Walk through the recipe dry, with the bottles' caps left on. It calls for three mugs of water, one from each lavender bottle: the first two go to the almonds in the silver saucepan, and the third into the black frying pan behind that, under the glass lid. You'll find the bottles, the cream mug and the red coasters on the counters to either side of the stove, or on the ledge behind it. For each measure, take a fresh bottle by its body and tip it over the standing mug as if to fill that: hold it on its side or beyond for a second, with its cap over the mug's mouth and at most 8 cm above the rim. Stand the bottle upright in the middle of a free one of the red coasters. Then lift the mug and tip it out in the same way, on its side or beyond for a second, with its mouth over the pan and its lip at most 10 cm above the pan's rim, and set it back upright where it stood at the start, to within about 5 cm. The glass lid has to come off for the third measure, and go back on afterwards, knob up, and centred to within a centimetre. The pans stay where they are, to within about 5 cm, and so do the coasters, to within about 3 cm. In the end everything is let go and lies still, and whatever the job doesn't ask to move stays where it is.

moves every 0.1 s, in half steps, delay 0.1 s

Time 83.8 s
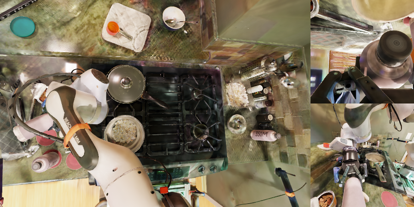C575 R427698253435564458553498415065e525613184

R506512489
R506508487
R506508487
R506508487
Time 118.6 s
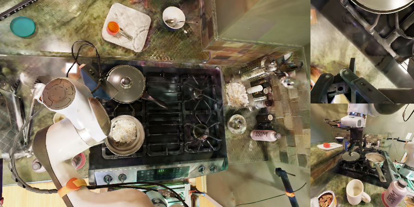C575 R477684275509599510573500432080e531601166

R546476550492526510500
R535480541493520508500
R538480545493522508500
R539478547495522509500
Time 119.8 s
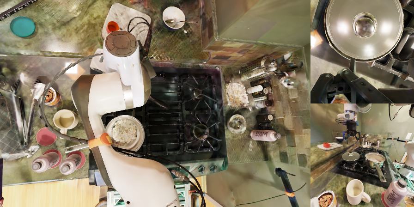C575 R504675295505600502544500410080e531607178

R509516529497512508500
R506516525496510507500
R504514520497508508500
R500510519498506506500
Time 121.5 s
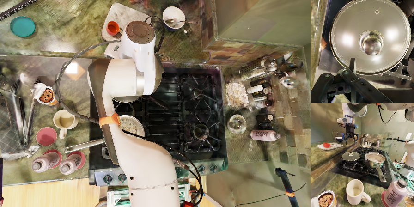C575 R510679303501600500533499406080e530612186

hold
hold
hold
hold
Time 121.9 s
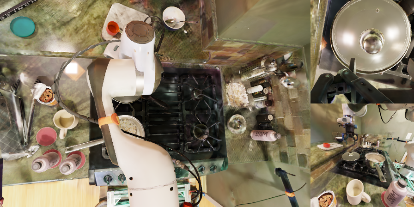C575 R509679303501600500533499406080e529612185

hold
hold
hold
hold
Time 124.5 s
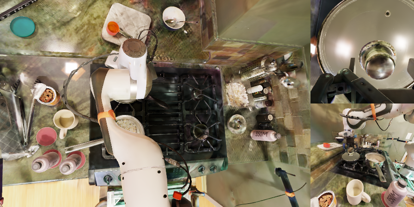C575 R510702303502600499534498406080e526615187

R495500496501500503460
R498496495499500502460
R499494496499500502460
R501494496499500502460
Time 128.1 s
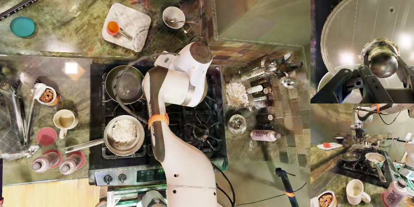C575 R553685297499600500516500401044e543604180

R573484504499508496490
R576486507499510497490
R586488508499512497490
R567488508499510497490
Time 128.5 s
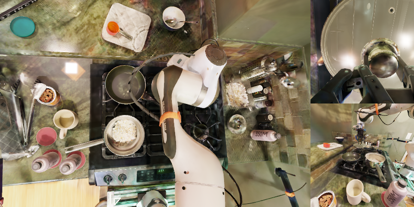C575 R563685297499600500512500401044e545604180

R570492511499510497490
R571496516499510497490
R580500519499512497490
R563498519499510497490
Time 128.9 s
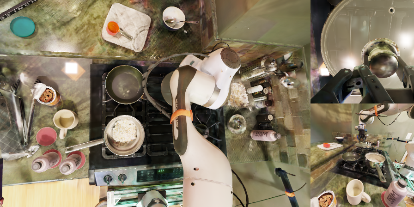C575 R575686296499600500507500400044e548605181

R568502525501510498490
R570506530501510496490
R581510534501512496490
R564504535502508494490
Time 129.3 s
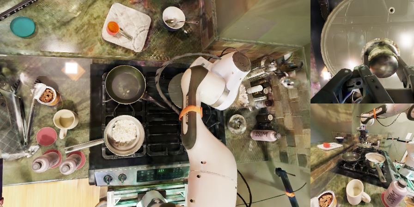C575 R585689296498600499501499400044e549606184

R566518537502508494490
R562530540502508494490
R566540542502510494490
R553530537502508494490
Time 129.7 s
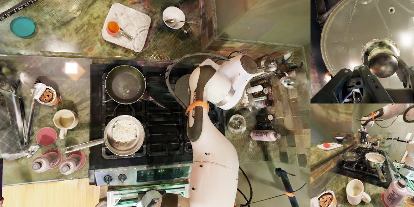C575 R594694296498600499496499400044e551609188

R538536536502504494490
R522536535
R511536535
R508534532
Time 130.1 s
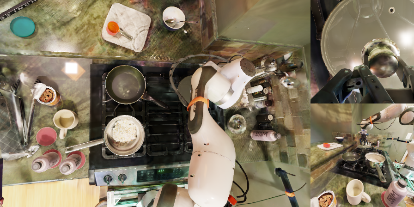C575 R600701297499600499494499400044e551612192

R507522528
R507516523
R505512523
R503512522
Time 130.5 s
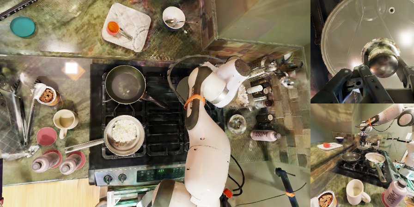C575 R601706298500600498494498400044e551614194

R504512520
R502514520
R502514520
R502512520
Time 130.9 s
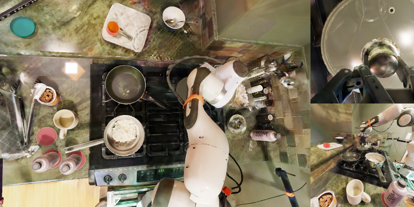C575 R601709298500600498494498400044e551614195

R504506520
R504502520
R504502518
R504502518
R504502518
R504502518
R502502518501502498536
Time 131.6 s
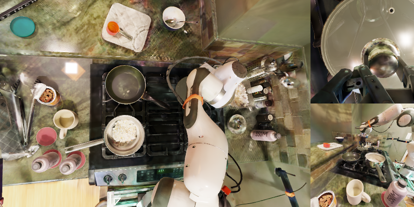C575 R601710299499600500494500400044e551615195

R504500514499502497536
R504500512499502497536
R502500507499502497528
R499500502498502499518
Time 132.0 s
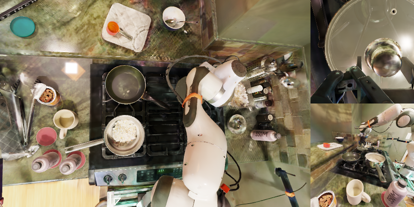C575 R601710301500600500494500400067e551616196

R499500497497502501508
R499500496
R498498493
R498498493
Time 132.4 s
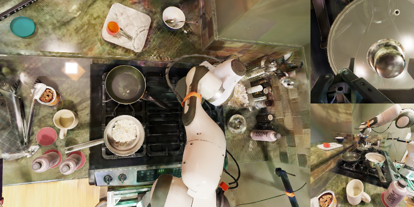C575 R602710302501600500494500400080e550617197

R498498495
R497498497
hold
hold
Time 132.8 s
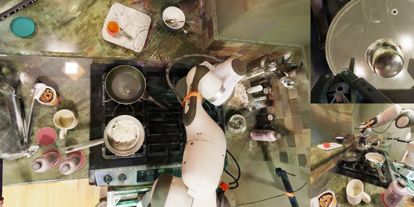C575 R601710301500600499493499400080e551617197

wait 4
R499468497
R498438499
R501408496503504491510
R501388490504508482510
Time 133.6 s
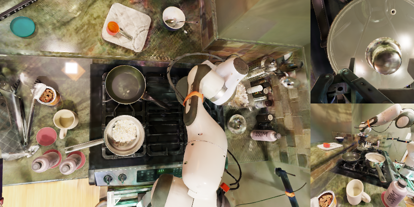C575 R602705302500600500492500400082e551615196

R499414485503506484507
R493448483501502490500
R497482484
R504502482498500495500
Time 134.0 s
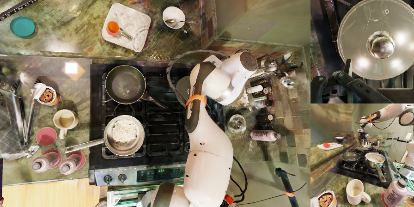C575 R601694302505600502490503401090e550612192

R504508482496500494500
R503506484496500494500
R500504487
R498500493
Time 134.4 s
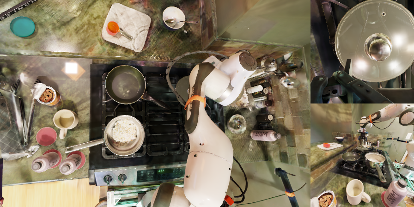C575 R602694301507600501489501401089e550612192

R497498497
R498496499
R500496500
hold
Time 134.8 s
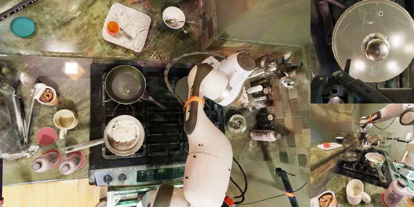C575 R601694300508600500490500401089e549612192

hold
R502502505
R501502504
R501502504
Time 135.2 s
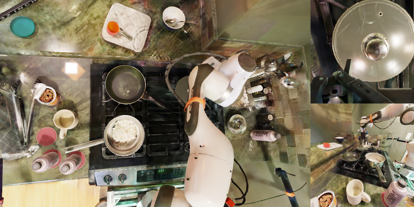C575 R602694300507600500490501401089e550611191

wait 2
R509504499e503502503
R532510492496504494500e510504508
R567518478489508488500e523510512
R607526465484514480500e540514520
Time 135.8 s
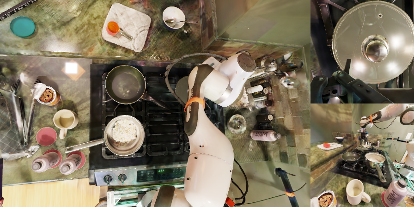C575 R605695298510599499488500401089e551611191

R643532452479520474500e554522527
R674532441477526469500e570528530
R698528432474530464500e582534532
R717522426474534459500e592540534
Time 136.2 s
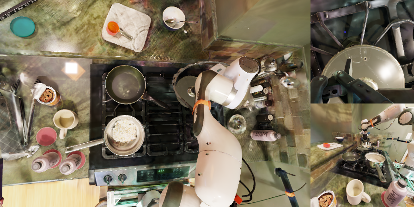C575 R624698289523596487479492403089e557612192

R729516417474536457500e602544530
R734508409477536456500e608546524
R731500399479538457500e613548515
R725490393481538457500e612546506
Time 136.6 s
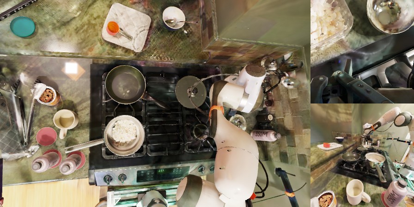C575 R658700276542586472462489408089e570615194

R713484391484538459500e610546499
R695478393490536463500e604544493
R671478400493532466500e595542488
R645478410495530471500e582538488
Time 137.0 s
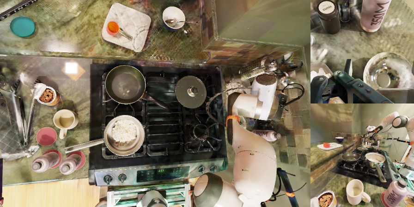C575 R693695258557571459445495416089e585619191

R612484424495526477500e567534489
R578492444496520486500e550532496
R546504465498516493500e535528503
R524510479496514499500
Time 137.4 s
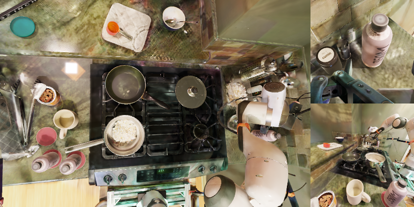C575 R705691250561565455440501420089e592621189

R514512484496512501500
R511512485496510501500
R515514482497510501500
R515514480497510501500
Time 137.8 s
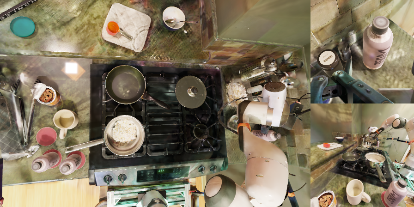C575 R706691250561564454439501421089e593621189

R514512484497508501500
R512510489497506501500
R508506496
R502500501
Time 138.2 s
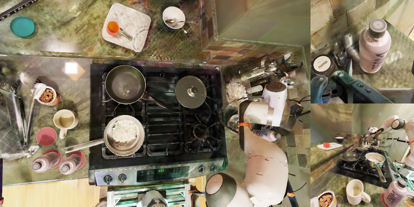C575 R708693247559564450436500423089e595623190

R497498503
R496496501
R496496499
R497498497
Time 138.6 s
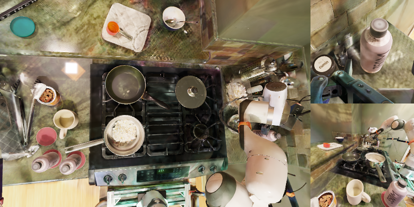C575 R708693248559564450435500424089e595624190

R497498497
R497498497
R497498497
R497498497
R497498497
R497498497
R497498497
R497498497
R497498497
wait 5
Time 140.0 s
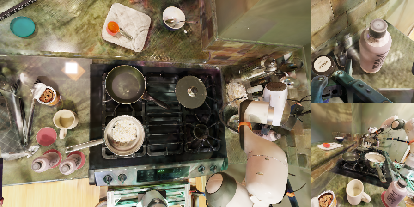C575 R708693247559564450435500424089e595624190

hold
hold
hold
R519520487
R537540472
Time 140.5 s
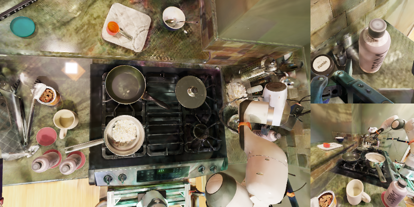C575 R708693247558564450435499424089e595624190

R551554461
R551552467
R551552473
R546546482
